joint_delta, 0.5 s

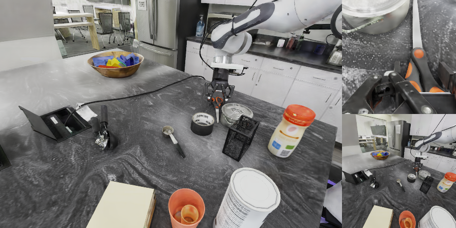R joints -11 29 -16 -96 30 94 30, 544 -129 12, -22 54 -81, 93 38 -1, 57. Camera 365 584 436, 43 -70 -58, -84 -54 3

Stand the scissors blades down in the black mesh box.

R501492501489500507499501
